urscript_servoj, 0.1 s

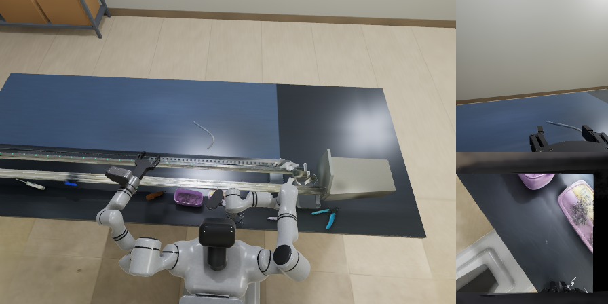R joints 70 103 -133 -101 -113 -97 217, 219 -43 24, 0 0 -100, 82 -57 0, 8. L joints -3 -111 38 120 109 78 -154, 427 337 269, 93 -23 -27, -24 -97 2, 66. Camera -95 -34 1325, 47 2 -88, 5 -100 0
servoj([1.2203, 1.7905, -2.3264, -1.7656, -1.9670, -1.6916, 3.7951]) # right
rq_move(222) # right
servoj([-0.0486, -1.9356, 0.6658, 2.0985, 1.9086, 1.3675, -2.6908]) # left
rq_move(0) # left

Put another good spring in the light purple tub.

servoj([1.2050, 1.8116, -2.3516, -1.7418, -1.9940, -1.6625, 3.7826]) # right
